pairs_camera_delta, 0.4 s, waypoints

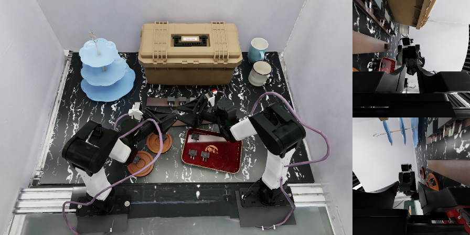R 18 -20 959, -89 -30 33, 9 62 78, 58. L -16 -3 933, 71 -59 38, -6 -59 -81, 31. Camera 946, 0 -49 -87

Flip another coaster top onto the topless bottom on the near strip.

R: position x=-5 y=-2 z=-12 rotation rx=+1.3 ry=-1.9 rz=+0.1 grip=+1 | L: position x=+0 y=+0 z=+2 rotation rx=-0.4 ry=-0.5 rz=-0.2 grip=-11
